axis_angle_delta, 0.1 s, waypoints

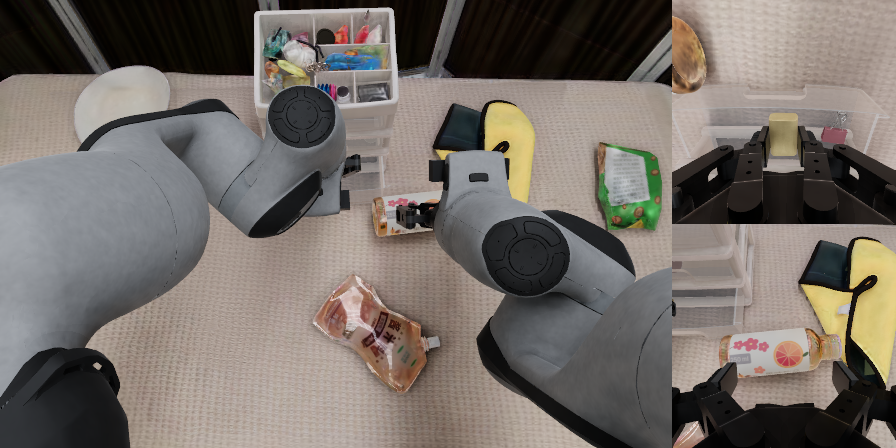R 528 -183 141, 50 1 -87, 3 -100 0, 85. L 617 0 80, 28 -3 -96, -4 100 -4, 24. Camera 236 -24 834, 36 0 -93, 0 -100 0

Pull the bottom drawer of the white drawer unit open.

right position: 0.1 0.0 0.0; rotation: 0.44 -0.65 -0.61 0.2; gripper: 8.5
left position: 1.1 -0.4 -2.4; rotation: -0.61 -0.78 -0.13 1.2; gripper: 0.0
